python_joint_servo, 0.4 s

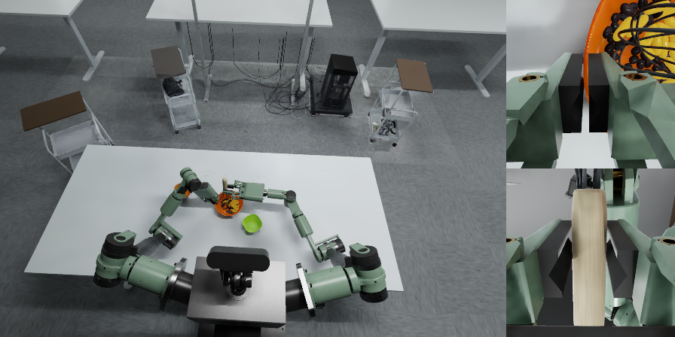R joints 129 -96 -96 -58 95 62 94, 479 114 188, 8 100 -4, -100 8 1, 21. L joints 47 96 -74 -93 -31 114 -51, 464 183 61, 6 -29 -96, 0 -96 29, 3. Camera -187 -33 1391, 55 1 -83, 5 -100 2
right.servo_j([2.246, -1.679, -1.676, -1.005, 1.664, 1.083, 1.644])
right.gripper.move(0.021)
left.servo_j([0.817, 1.674, -1.285, -1.629, -0.546, 1.992, -0.888])
left.gripper.move(0.003)

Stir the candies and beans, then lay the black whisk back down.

right.servo_j([2.222, -1.617, -1.673, -1.063, 1.688, 1.116, 1.678])
right.gripper.move(0.000)
left.gripper.move(0.000)
